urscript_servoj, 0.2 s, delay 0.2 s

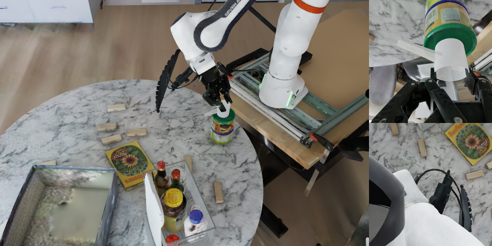R joints -50 -14 33 -152 37 110 -152, 325 13 178, -19 54 -82, -94 -34 0, 47. Camera 984 607 1018, -42 -54 -73, -78 62 0
servoj([-0.8744, -0.2379, 0.5795, -2.6462, 0.6514, 1.9264, -2.6494])
rq_move(121)

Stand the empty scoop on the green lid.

servoj([-0.8741, -0.2275, 0.5795, -2.6462, 0.6514, 1.9331, -2.6494])
rq_move(52)
